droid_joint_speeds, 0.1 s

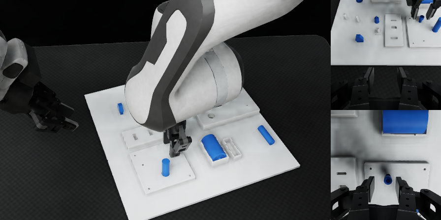R joints 20 15 6 -145 -1 161 54, 410 -46 51, 0 2 -100, -95 -30 -1, 32. L joints 31 7 -30 -149 -73 143 93, 444 168 108, 20 -61 -76, -95 -31 1, 34. Camera -119 -2 700, 70 -4 -72, -5 -100 0

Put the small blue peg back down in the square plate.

[0.00, 0.00, 0.00, 0.00, 0.02, 0.00, 0.00, 0.63, 0.00, 0.00, 0.00, 0.00, 0.00, 0.00, 0.00, 0.60]
